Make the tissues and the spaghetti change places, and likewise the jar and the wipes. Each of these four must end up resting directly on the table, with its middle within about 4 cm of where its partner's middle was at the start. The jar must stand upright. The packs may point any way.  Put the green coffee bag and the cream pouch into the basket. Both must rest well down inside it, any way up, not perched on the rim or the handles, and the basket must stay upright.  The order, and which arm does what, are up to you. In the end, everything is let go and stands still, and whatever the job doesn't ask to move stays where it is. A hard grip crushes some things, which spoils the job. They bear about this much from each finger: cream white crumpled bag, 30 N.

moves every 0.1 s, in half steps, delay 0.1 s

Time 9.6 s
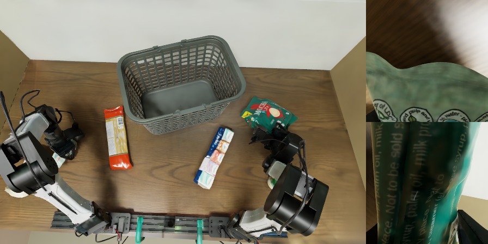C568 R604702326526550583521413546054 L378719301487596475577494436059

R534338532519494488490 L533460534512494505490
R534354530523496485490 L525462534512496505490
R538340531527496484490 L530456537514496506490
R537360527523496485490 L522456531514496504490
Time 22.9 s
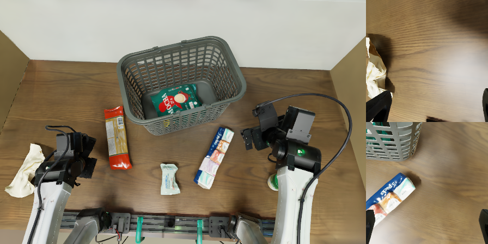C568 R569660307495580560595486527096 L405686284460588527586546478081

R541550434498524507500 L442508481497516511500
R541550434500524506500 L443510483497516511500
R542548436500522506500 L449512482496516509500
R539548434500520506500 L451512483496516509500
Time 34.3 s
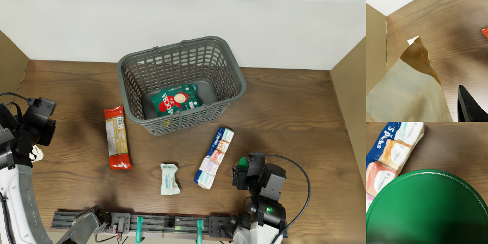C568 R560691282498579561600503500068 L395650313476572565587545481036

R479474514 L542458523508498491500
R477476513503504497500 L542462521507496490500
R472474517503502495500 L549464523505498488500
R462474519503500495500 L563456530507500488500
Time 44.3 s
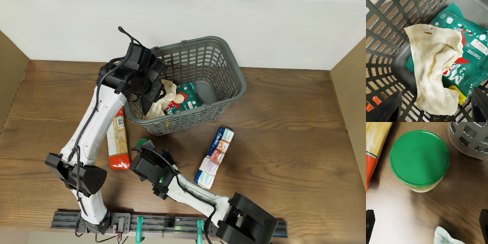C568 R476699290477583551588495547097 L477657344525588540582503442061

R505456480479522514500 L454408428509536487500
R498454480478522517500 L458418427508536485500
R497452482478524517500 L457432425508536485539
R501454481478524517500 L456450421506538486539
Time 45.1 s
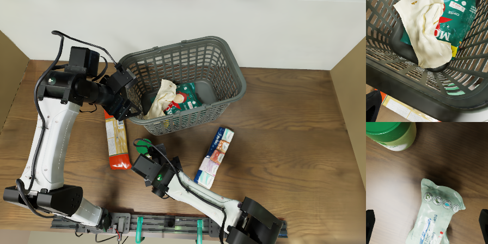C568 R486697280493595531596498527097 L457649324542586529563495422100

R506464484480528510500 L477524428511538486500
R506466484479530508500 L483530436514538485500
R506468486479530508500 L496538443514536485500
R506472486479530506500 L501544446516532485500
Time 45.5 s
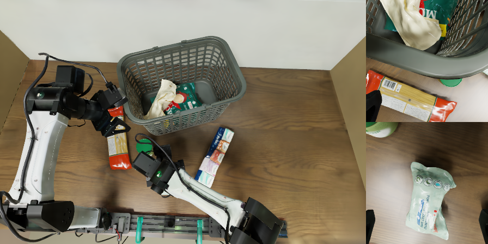C568 R490695277498598522599498517097 L452657316548585523552493415100

R510478485478530504500 L509548452516530485500
R508480483478530502500 L511550453514528485500
R499484490485524505500 L517552459514526485500
R489486499492516507500 L520554461513524486500
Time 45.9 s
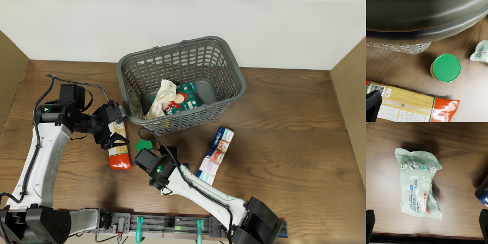C568 R494693274504599511600496504097 L451669309554582519540494409100

R486486502496510507500 L521548465513522486500
R487486504498508507500 L521538471511518486500
R488488503498506507500 L520528477511516488500
R489488505500506506500 L516508483511510488500
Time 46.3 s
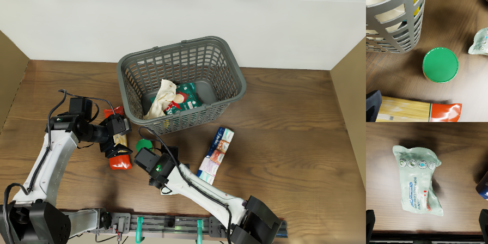C568 R494693273504600509600496501097 L453681305558580515531495405100

R491490505500504506500 L516504485509510489500
R494494502 L517502487509508489500
R496496501 L517504487507508490500
L517502487507508490500
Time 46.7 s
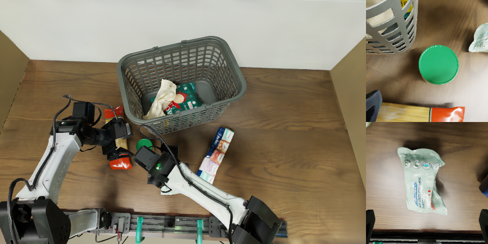C568 R492692274501600509600499499097 L454686303560579514528496404100

L518500489507508490500
L517500487505508490500
L517502487505508490500
L518504489505508490500
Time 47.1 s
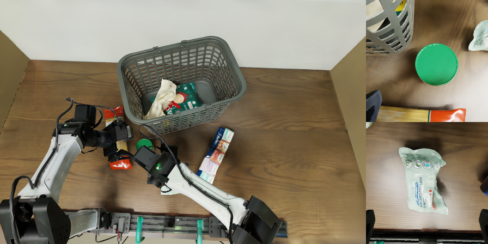C568 R492692274501600509600499499097 L454688303561578514526498403100

L518498489504506491500
L516494489504504491500
L514490492504504491500
L514490492502504491500
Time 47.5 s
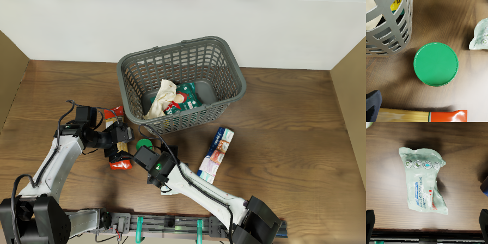C568 R492692274501600509600499499097 L454689303561578514525498403100

L513488494504504493500
L512488492502504493500
L510490493502502493500
L508492493503502495500
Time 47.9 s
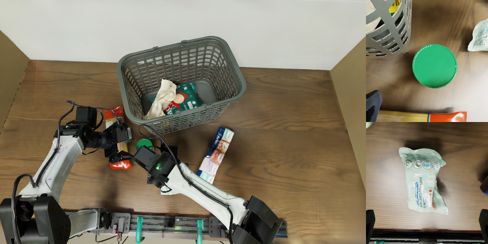C568 R492692274501600509600499499097 L455689302563576514524498403100

L507492496
L504494499
hold
hold
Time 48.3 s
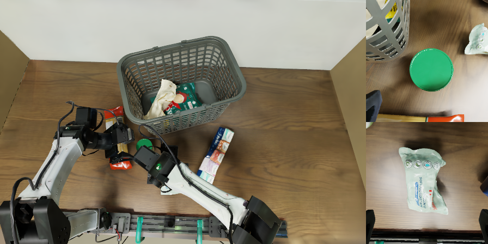C568 R492692274501600509600499499097 L456688302565575514524498403100

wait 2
R496526501494496500500 L503526503
R490552503487492500500 L506552505
R491582498482490497500 L513576502
R497600488480490495500 L519586501490498501500
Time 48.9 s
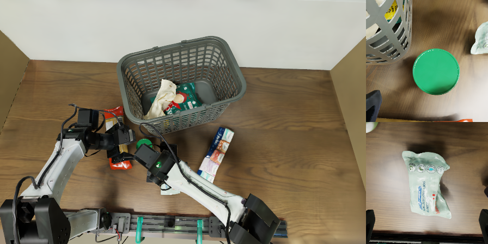C568 R490695276499600507600501500097 L457693303565574518522505403100

R507594481479490494500 L518580497485496500500
R511582480484494494500 L520568496485494500500
R511570482488496495500 L521556500488494501500
R513564482490496495500 L520550498486494502500
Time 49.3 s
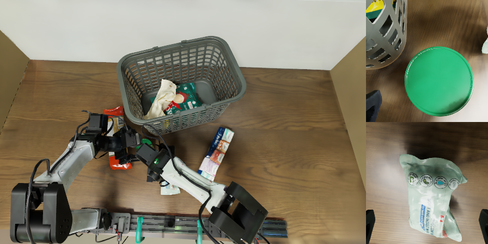C568 R489706276499600502600501503097 L461701304566573518521505402100

R513558482492498494500 L516546497484492503500
R514548483492498494500 L506538498487492504500
R516544483491498492500 L504534499487492504500
R516542483492498494500 L504532499488494503500
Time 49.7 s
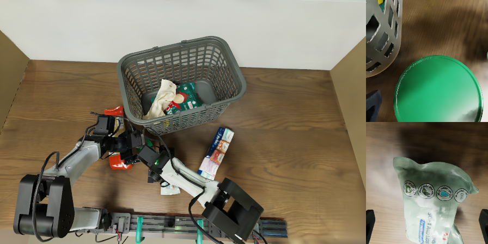C568 R489711276499600501600501503097 L465706305566573517521503402100

R516542483492498494500 L506534498488494503500
R516542483492498494500 L505536496489494505500
R516542483494498493500 L504536499489494505500
R516542483494498493500 L502534499489494505500
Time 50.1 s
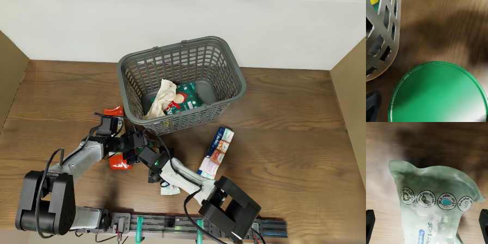C568 R489714276499600502600501503097 L467708305566573517521503402100

R518536482492498494500 L499530498489494505500
R516530483492498494500 L497526497489494505500
R516526483492498494494 L494522495491494505494
R514526483494498493494 L493522498491494505494
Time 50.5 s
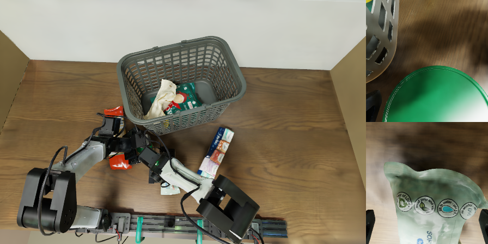C568 R489716276499600501600501504094 L467709305566573516522503402097

R514524483494498493488 L493522498491496505488
R514524483494500493488 L493520498491496505488
R513520486494500495488 L494516500493496504488
R505512490496500499488 L496506501496498501488
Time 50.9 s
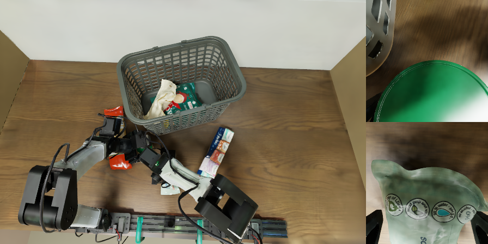C568 R491718275501600500600499504079 L467711304565575515522500403082

R501504496498498501488 L497502503498498501488
R499502496500498500488 L497502503500498500488
R499500498500500500488 L499502502500500500488
R502500499500500500488 L499502502498500501494
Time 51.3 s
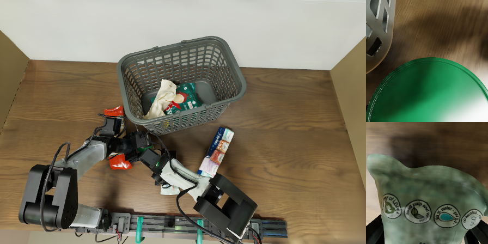C568 R491719274501600499600499504059 L467711304564575515523499403074

R502500499500500500488 L499502502500500500494
R501500498500500500488 L499502502500500500494
R501500498500500500488 L501502502500500500504
R502500499499500498494 L500502500
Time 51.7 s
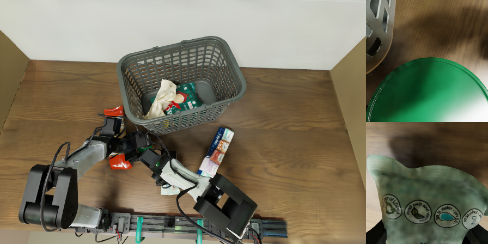C568 R491719274501600498600499504053 L467711304564575515523499403074

R502500499500500500494
R500500500500500500494
R502500499499500498504
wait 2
R502472499 L500478500
R502444499 L498456501
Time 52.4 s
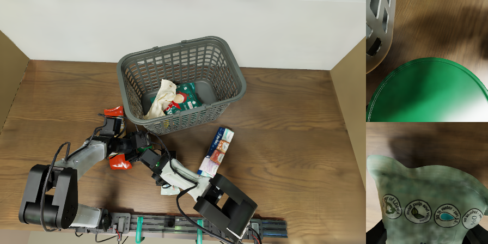C568 R491719274502600498600498504053 L467711304564575515523499403074

R522408504502502501500 L479430500502494501500
R523372522510506512500 L461404503511490501500
R534374530515508516500 L446404514519484501500
R541398532515508516500 L438416522523482501500
